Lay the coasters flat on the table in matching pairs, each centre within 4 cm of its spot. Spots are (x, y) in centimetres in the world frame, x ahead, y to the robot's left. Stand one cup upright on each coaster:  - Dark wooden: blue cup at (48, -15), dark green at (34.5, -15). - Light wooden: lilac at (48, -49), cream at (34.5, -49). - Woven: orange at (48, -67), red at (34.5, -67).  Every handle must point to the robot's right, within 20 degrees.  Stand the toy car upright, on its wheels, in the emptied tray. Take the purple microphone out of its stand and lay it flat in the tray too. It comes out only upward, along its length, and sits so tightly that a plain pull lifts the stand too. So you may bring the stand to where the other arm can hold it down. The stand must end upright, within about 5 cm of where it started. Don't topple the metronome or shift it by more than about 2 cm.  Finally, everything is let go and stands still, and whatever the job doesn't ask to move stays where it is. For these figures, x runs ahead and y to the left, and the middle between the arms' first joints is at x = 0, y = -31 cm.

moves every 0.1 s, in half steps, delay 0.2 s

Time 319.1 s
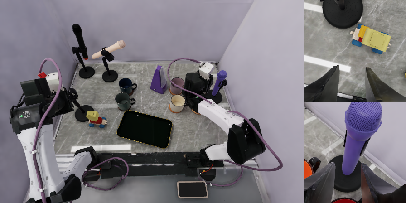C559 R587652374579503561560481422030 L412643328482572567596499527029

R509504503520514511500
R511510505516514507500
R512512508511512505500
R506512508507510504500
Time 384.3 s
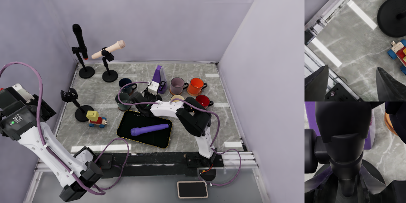C559 R512692380539522589592499460022 L390643313450571549569498572052

R500504500
R499504499
R499502499
R499502499
R500492500
R500482500
R500436500504500504490
R500392500506500508490
R504358493506498508490
R504360493507498510490
R511328488513498512490
R507336496520500516490
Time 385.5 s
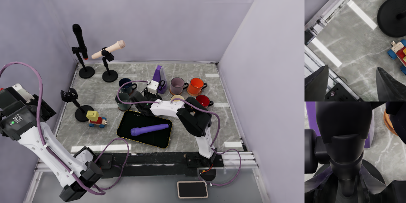C559 R512691379538526589593494463022 L390643313450571549569498572052

R503344500523502519490
R500358506526504522490
R518340495525500520490
R518348495523500519490
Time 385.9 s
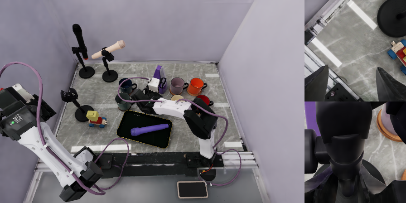C559 R513685378536528589593492465022 L390643313450571549569498572052

R517350497525502520490
R535334486525500520490
R532360489522500518490
R562352484520496516490
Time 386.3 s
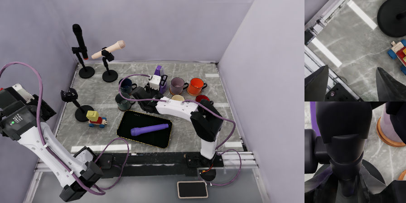C559 R513677377532528591595494468022 L390643313450571549569498572052

R555364491520500516490
R576356492520496519490
R555368500523500519490
R566376499522496521490
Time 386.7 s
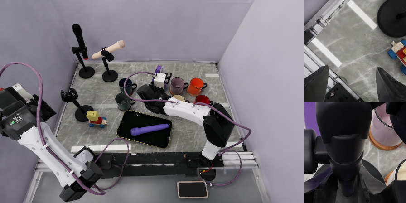C559 R520670374529529591596493472022 L390643313450571549569498572052

R574378506525498520490
R578384510525496520490
R587382518528500520490
R584380527529500522490
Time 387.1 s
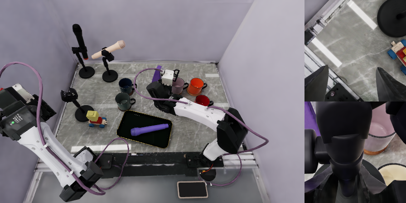C559 R531667373526532591596491475022 L390643313450571549569498572052

R575384529530498523490
R576388530532500522490
R576392530533500520490
R570392530535500519490
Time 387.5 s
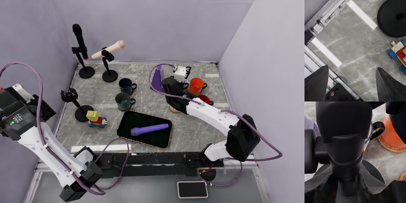C559 R545665377528534590596491474022 L390643313450571549569498572052

R572390532536500520490
R573386533537500519490
R569384532540500518490
R572384532543500516490
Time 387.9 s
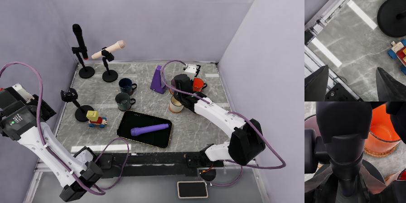C559 R558666380530537588595490472022 L390643313450571549569498572052

R573384533544498514490
R569382532546498513490
R572378532547498511490
R572374532548496510490
